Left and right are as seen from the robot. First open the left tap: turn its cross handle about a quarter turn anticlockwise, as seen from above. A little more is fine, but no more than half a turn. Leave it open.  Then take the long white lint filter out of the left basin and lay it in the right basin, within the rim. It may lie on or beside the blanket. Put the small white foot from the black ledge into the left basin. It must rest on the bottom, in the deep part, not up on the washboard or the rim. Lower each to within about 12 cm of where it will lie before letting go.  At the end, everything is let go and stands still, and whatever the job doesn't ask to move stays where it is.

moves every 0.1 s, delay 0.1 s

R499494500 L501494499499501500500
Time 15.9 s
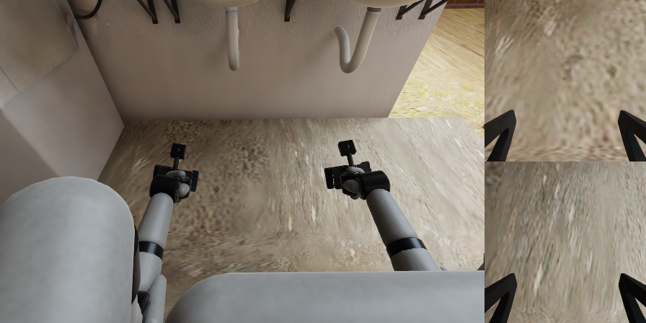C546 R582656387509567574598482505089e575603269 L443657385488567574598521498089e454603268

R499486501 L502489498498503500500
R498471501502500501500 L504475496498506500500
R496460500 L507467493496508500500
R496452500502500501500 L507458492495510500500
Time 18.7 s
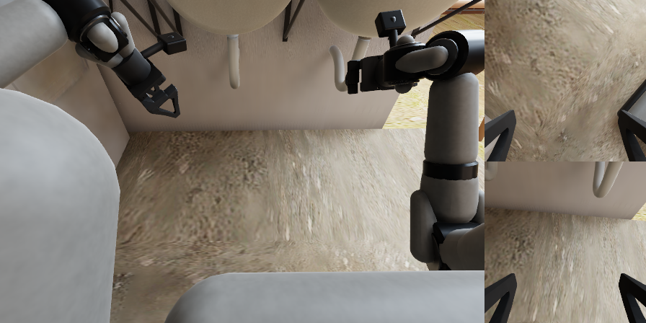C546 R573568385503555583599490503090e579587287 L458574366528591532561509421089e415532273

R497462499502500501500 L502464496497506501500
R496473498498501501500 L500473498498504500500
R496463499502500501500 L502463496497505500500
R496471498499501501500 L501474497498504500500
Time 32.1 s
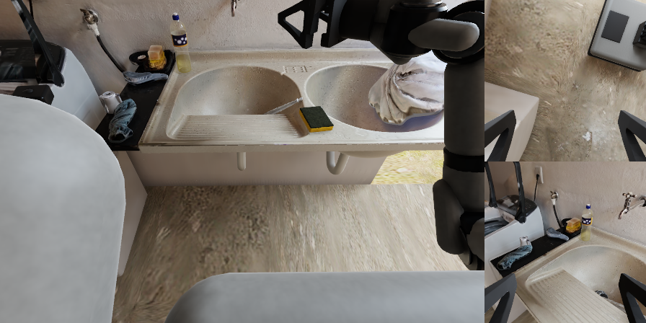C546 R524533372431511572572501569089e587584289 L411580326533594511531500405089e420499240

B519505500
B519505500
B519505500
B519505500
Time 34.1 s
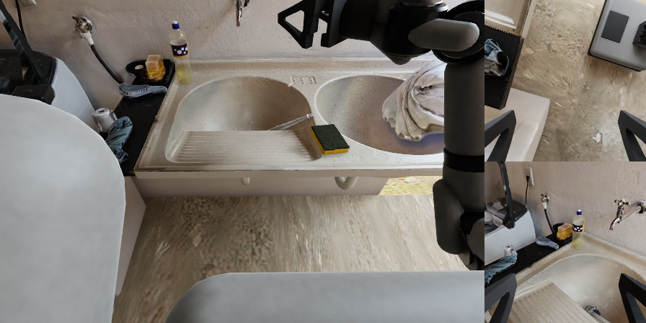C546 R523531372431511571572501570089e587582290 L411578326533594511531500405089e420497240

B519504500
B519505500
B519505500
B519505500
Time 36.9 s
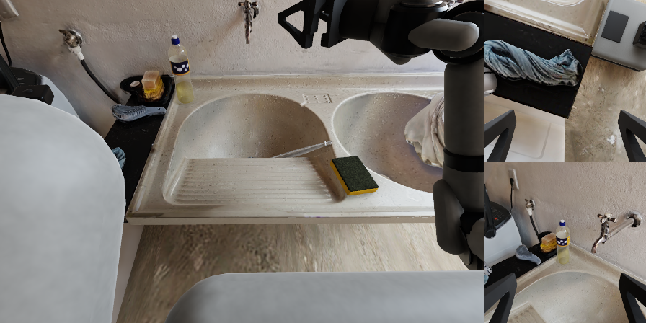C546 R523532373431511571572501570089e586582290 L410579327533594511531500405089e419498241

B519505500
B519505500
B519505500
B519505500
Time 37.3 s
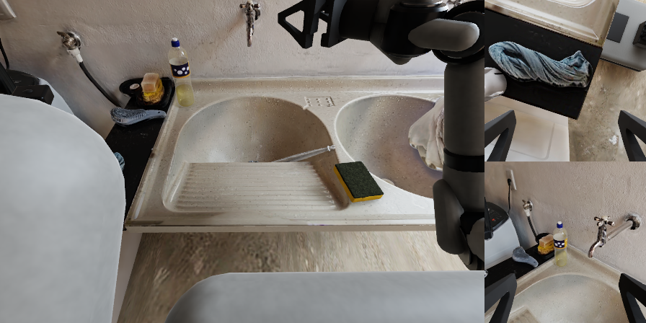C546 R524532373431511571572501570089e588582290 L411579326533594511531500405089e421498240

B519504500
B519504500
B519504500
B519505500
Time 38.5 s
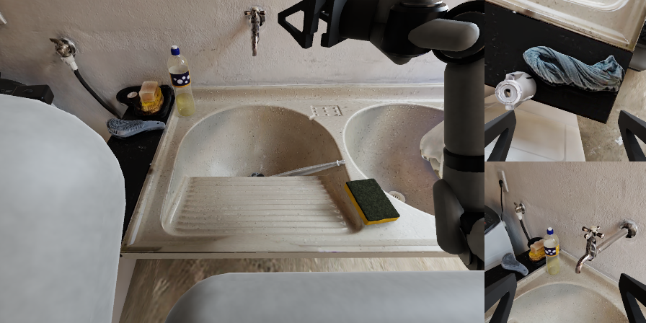C545 R521530373431511572572501569089e584581290 L408578327533594511531500405089e417496241

B519505500
B519505500
B519504500
B519504500
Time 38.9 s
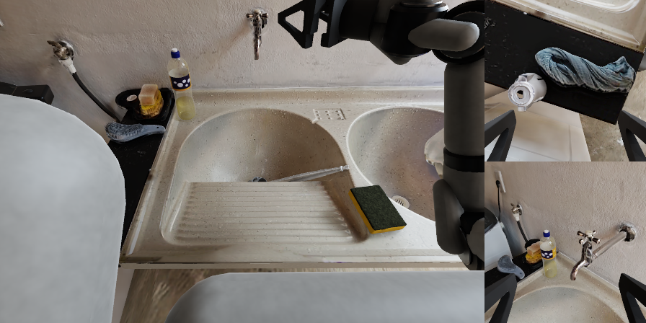C546 R522530372430511571571501570089e586581290 L410577325533594511532500405089e419496239

B519504501
B519505500
B519505500
B519505500
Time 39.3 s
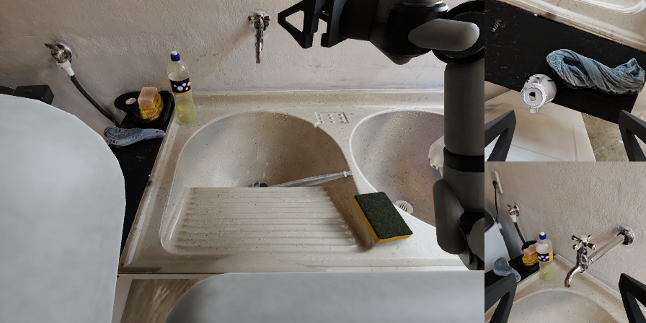C546 R524531373431511572572501569089e587581289 L411578327533594511530500405089e420497241

B519505500
B519504500
B519504500
B519504500
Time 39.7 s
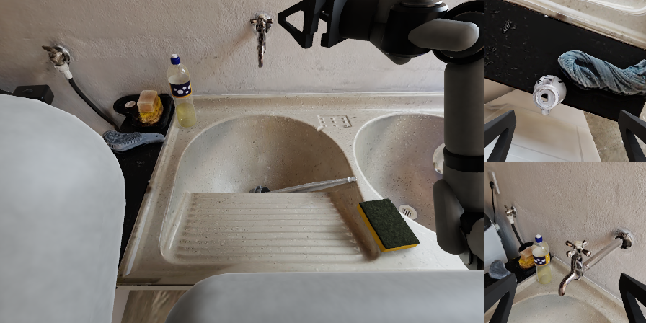C546 R526531371431511572572501569089e589582287 L413578325533594511531500405089e421497239

B519505500
B519505501
B519505501
B519505500
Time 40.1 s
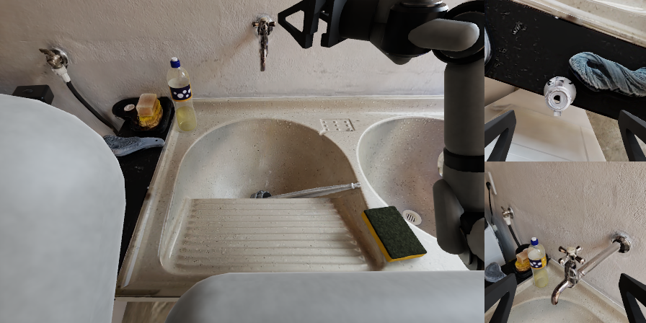C547 R523533372431511572572501569089e586583288 L410580326533594511530500405089e419499240

B519504500
B520504500
B515503500
B510503500
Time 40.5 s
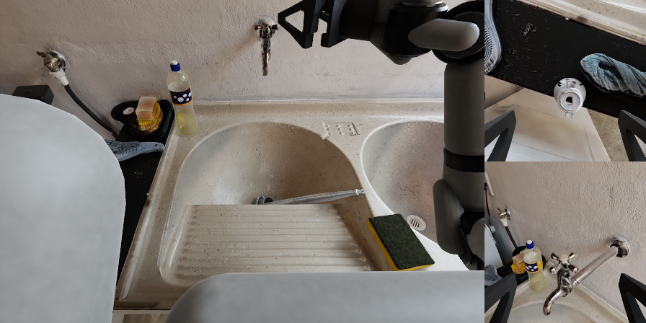C546 R524533373431511571572501570089e588583290 L411580326533594511531500405089e421499240

B505502500
hold
hold
hold
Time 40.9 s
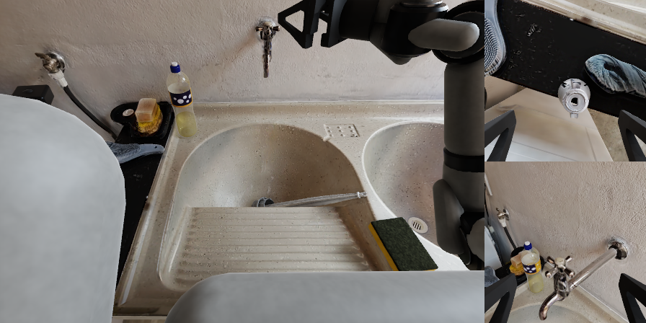C547 R523531372430511571572501570089e586582289 L410579325533594511531500405089e420497239

R499500500501501500483
R498501501501503500483
R494503502501508500492
R492504503501511501500
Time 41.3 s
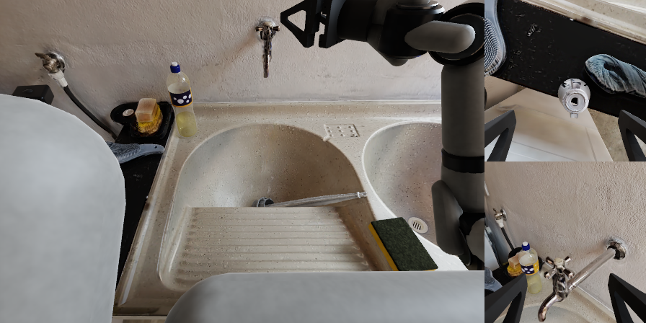C547 R522532373433511574574500567071e585583289 L410579325533594511531500405089e420497239

R488505502501513501500
R489507503501517501500
R487507502501517501500
R488506503501517501500e440522495
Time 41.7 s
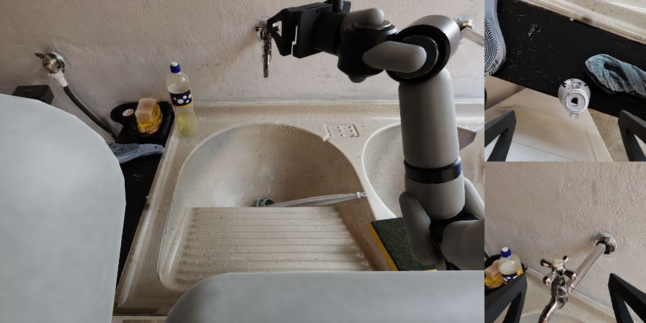C547 R518536374451509587587499550071e575588290 L410579325533594511531500405089e420497239

R489505504501517502500
R489504505501516503500
R493505511500515502500
R494505513500513502500
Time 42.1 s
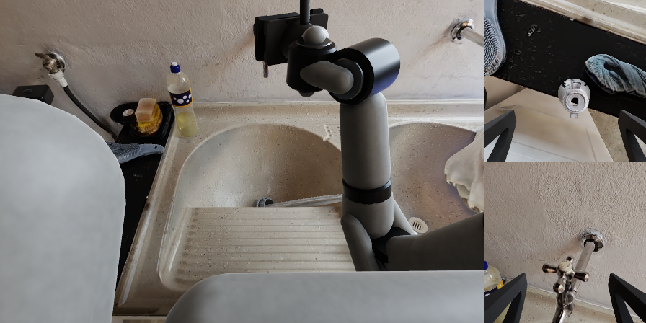C547 R513538376473507596596498528071e554594287 L410579325533594511531500405089e420497239

R497501510500510502500
R497500508500506501500
R499499508500505501500
R498500508500505500500e481497497
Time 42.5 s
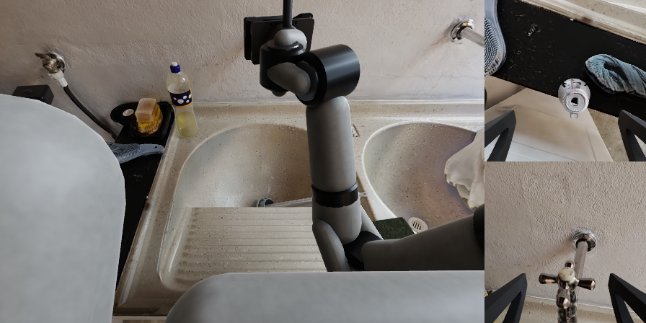C547 R512540380485506599599499515071e543594285 L410579325533594511531500405089e420497239

R498500507500505500500
R497500505
R498499505500503501500
R499498505500504500500e481496496
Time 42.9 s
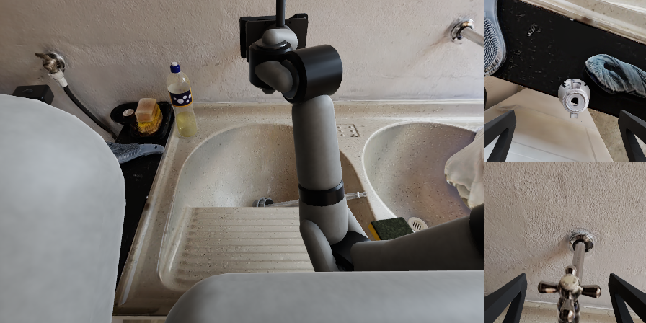C547 R511540383490506599600499510071e538594285 L410579325533594511531500405089e420497239

R499499503e484497495
R498499501
hold
hold
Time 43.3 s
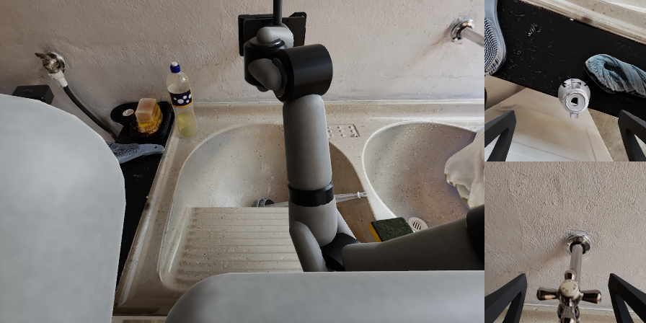C547 R511540384493506600600499507071e534593284 L410579325533594511531500405089e420497239

R499500501500500501460
R499500501500500501460
R499500500499500500460
R500500500499500500460
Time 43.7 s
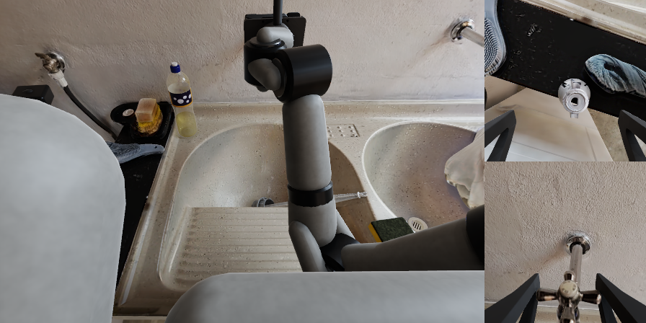C547 R511540384493506600600499507049e534593284 L410579325533594511531500405089e420497239

R499499500500499500460
R500499500500500500460
R499499500500498500490
R499500500500495500490
R497499500500489500490
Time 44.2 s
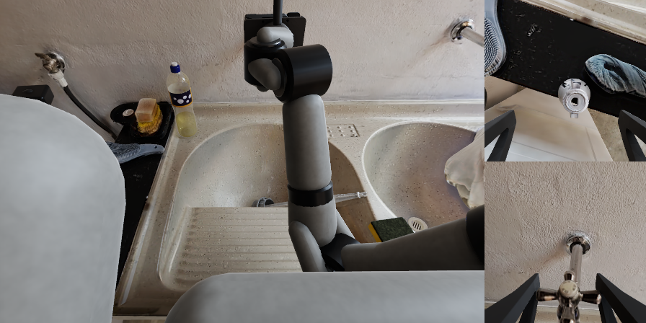C547 R511540384492506600600499508049e534593284 L410579325533594511531500405089e420497239

R497500500499485500490e507502499
R497500499499482500490e511502501
R496499499500481500490
R497500499499480500490
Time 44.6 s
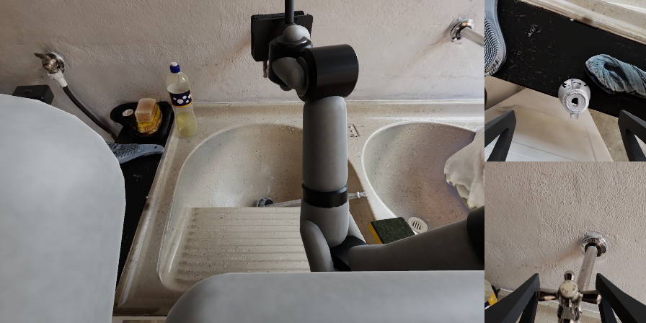C547 R510540384471507596596500529049e539594284 L410579325533594511531500405089e420497239

R497500499499480500490
R497501499499480500490
R497500499500480499490
R497500499500480499490
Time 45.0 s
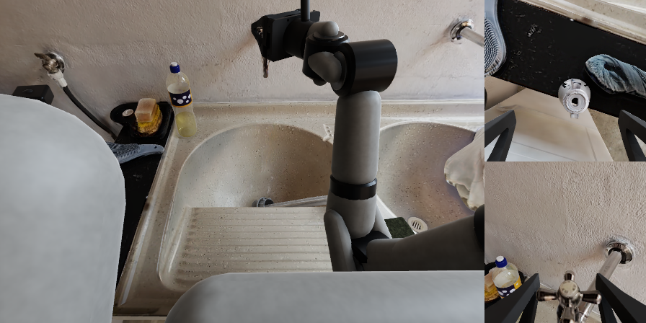C547 R509540383445507583583501555049e548594287 L410579325533594511531500405089e420497239

R497500499500480499490
R497501499500480499490
R498501499500480499490
R498501499500480499490
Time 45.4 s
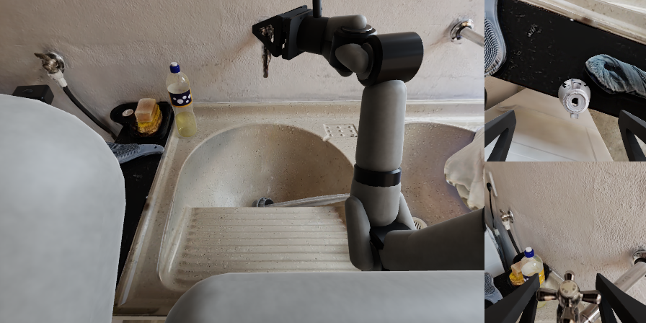C547 R508540382423507564564501577049e556592290 L410579325533594511531500405089e420497239

R498502499500481499490
R498502499500481499490
R499501499500481499490e523483510
R500502500500481498490e523481511
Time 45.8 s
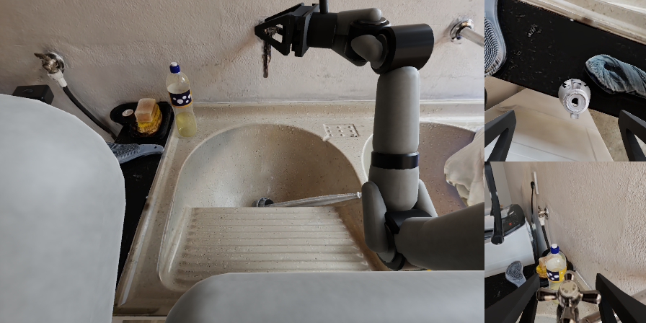C547 R508540381408506539539501592049e563588294 L410579325533594511531500405089e420497239

R500502499500480498490
R500501499500481499490
R500501499501481499490
R500500499501481499490
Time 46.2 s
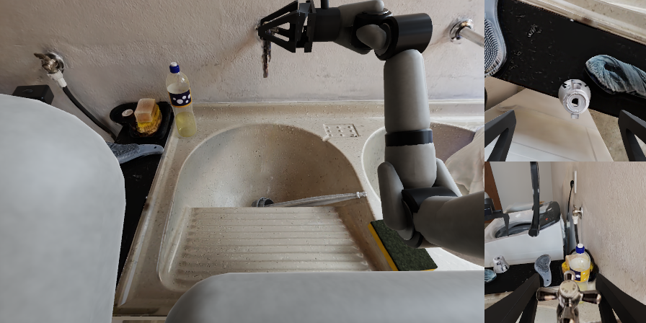C547 R507540380401506511511502599049e569580299 L410579325533594511531500405089e420497239

R500499499501481498490
R500499499501483498490e516467513
R500499499502485498490e516466511
R501501500502490498490
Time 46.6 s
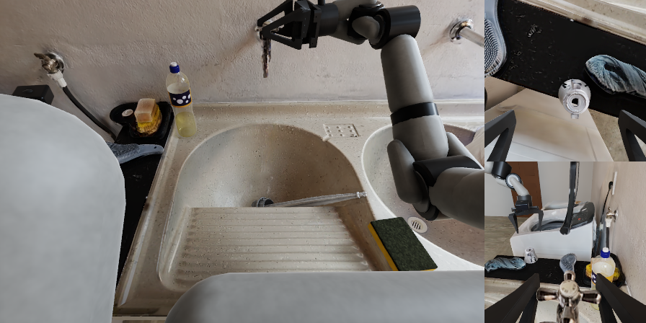C547 R507540379402505483483502599049e572570304 L410579325533594511531500405089e420497239

R500500501502494499490
hold
Re508492500
Re509493499
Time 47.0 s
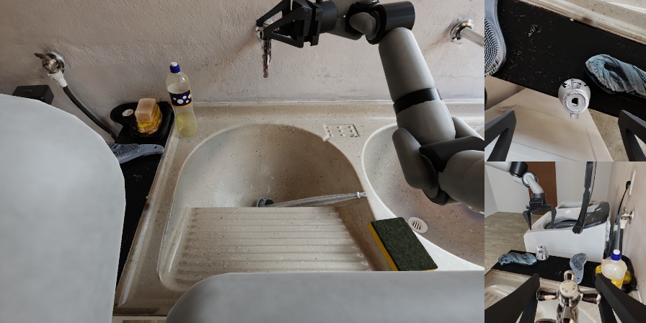C547 R508540379403505475475501597049e574564306 L410579325533594511531500405089e420497239

R500502502
hold
hold
R499499501501501499522
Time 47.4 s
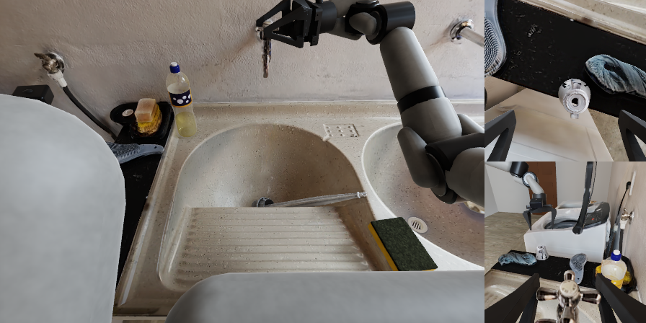C547 R508540379403506475475501597049e575563306 L410579325533594511531500405089e420497239

R499499501501501499522
R500500501501501499520
hold
R501498500
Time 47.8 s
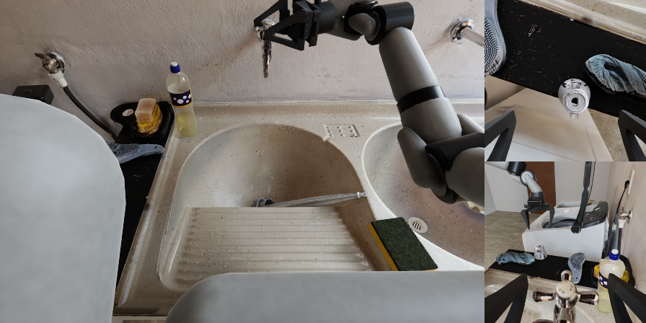C547 R507540379403506476476501597070e575563306 L410579325533594511531500405089e420497239

R500498500
hold
R504498501
R509498502
R519499504
R528499506500501499500e521481497
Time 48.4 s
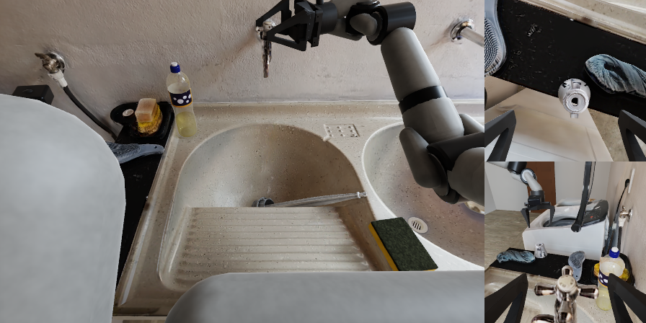C547 R509541379403507475475501597070e577562306 L410579325533594511531500405089e420497239

R533504503499503495500e531480493
R533509499499504491500
R527516491500505489500
R520523484499506486500
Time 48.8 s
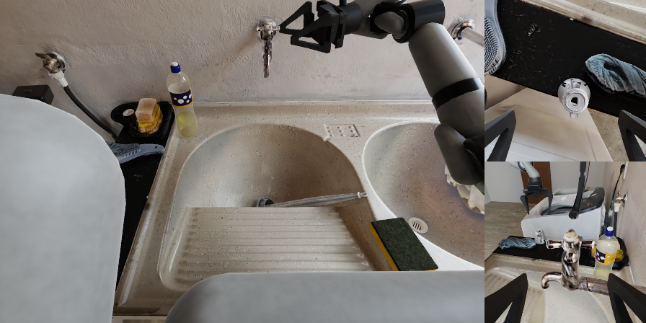C547 R521544380403516480480502598070e586557303 L410579325533594511531500405089e420497239

R512520488498505490500e529492483
R514522489497505490500e529487482
R517524486498507487500
R514513488500505490500
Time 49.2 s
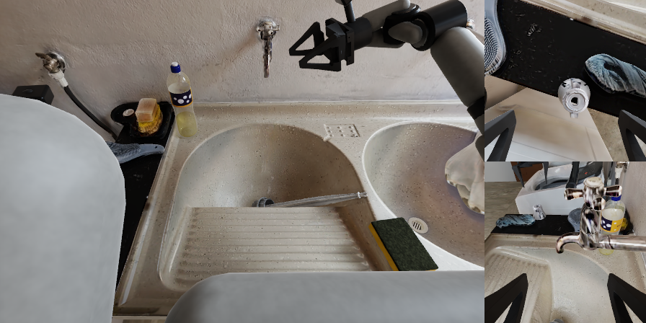C547 R527554375406532486488506599070e597556296 L410579325533594511531500405089e420497239

R513517487499505490500
R515527485497507487500
R512522487497505489500e518487484
R513521488498505489500e517484484
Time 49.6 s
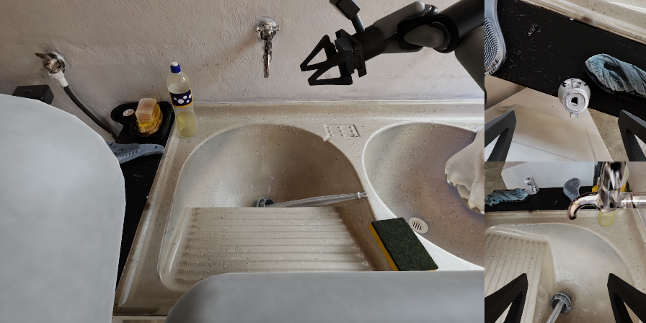C547 R532561369412547493497508600070e606554289 L410579325533594511531500405089e420497239

R515523484499506487500
R512515486499505490500
R513519487498505489500
R515527483497507487500
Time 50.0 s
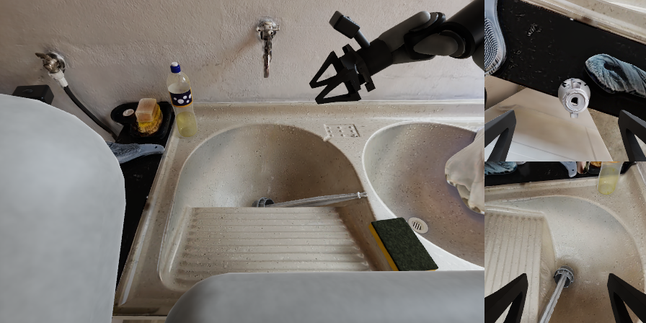C547 R537569364421561500505508600070e612549283 L410579325533594511531500405089e420497239

R512520486498505489500
R514520487499505489500
R516525485499507486500
R512520486498505489500
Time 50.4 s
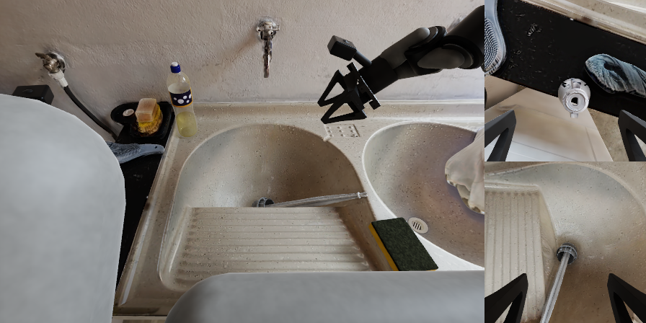C547 R542578359432573504514507599070e615545278 L410579325533594511531500405089e420497239

R514521487498505489500
R517524486499507485500
R512519486499505489500
R511517488499505490500
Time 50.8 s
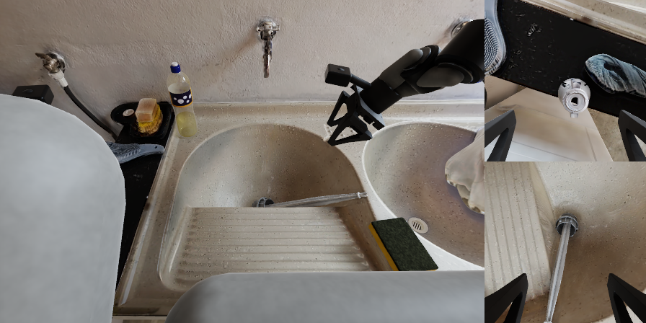C547 R547587353446584507523506597070e617542275 L410579325533594511531500405089e420497239

R514518488499506488500
R512518487499505489500
R507508493500503494500e500488498
R506507495500502495500e500487499
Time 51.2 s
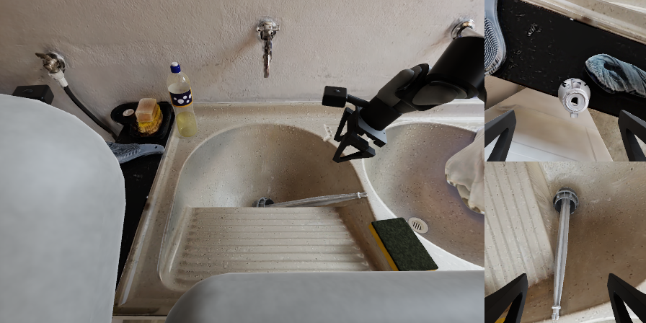C547 R551595348459591510530503595070e618541273 L410579325533594511531500405089e420497239

R507505496500503495500
R508505497500503495500
R507507495499503495500
R504505495500502496500
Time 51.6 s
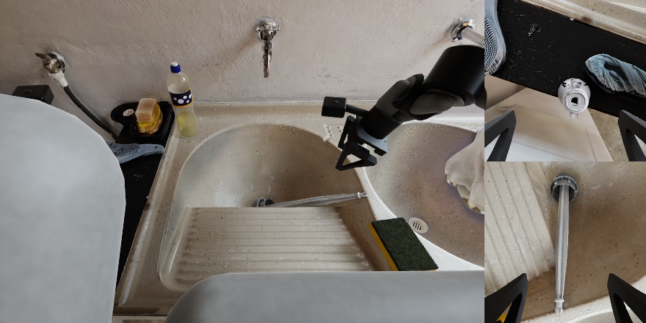C547 R554599346465593510533502594070e618538273 L410579325533594511531500405089e420497239

R503502497500501497500e499490500
R503503496500501497500e498488501
R505501499500502497500
R505500500500502497500
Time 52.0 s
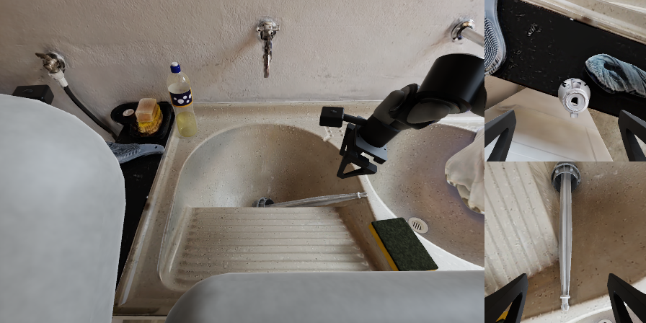C547 R554601344470595511534500594070e618536273 L410579325533594511531500405089e420497239

R504502499
R502501500
R502499501
R502499501
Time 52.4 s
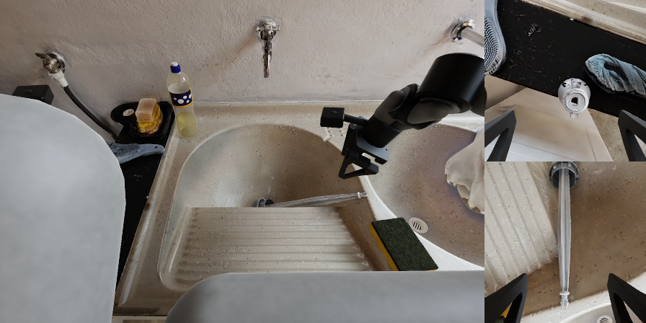C547 R555602343472595511535500594070e618536273 L410579325533594511531500405089e420497239

hold
hold
hold
hold
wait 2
